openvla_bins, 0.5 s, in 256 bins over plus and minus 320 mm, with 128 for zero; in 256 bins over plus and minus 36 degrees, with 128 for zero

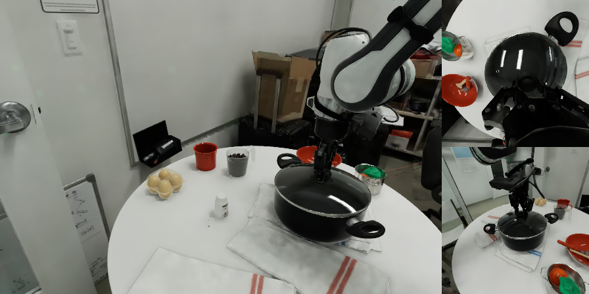R 270 73 697, 2 91 41, -60 34 -72, 47. Camera 525, 1 -89 -45

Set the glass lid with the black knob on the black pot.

128 128 128 128 128 128 20
